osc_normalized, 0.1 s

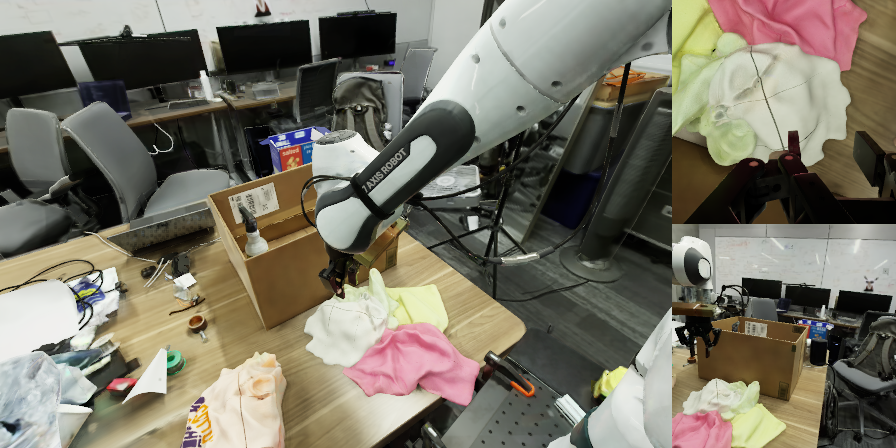R 496 87 217, -1 -1 -100, -24 97 -1, 41. Camera 98 399 754, 65 -48 -58, -63 -77 -6

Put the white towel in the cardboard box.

[0.003, -0.106, 0.028, 0.001, 0.002, 0.048, 0.00]
